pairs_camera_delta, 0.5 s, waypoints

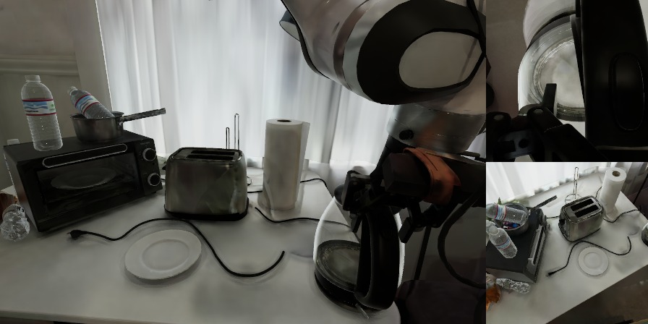R 219 112 398, -4 84 54, -97 -16 19, 70. Camera 403, 2 -95 -33

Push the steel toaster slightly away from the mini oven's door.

position x=-19 y=-101 z=-49 rotation rx=-0.5 ry=+0.1 rz=+0.0 grip=-1
